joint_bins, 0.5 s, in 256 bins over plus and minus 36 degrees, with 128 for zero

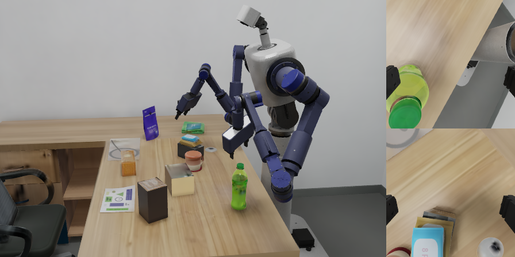R joints -69 99 76 -140 -36 119 25, 395 -326 224, 40 -31 -86, -61 -80 0, 81. L joints 36 55 -46 -139 -79 99 -30, 196 243 245, -16 -45 -88, -78 -49 39, 81. Camera 562 1773 913, -10 -93 -34, -99 11 0

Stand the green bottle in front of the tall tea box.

128 128 128 128 128 128 128 255 114 116 141 101 147 155 188 254
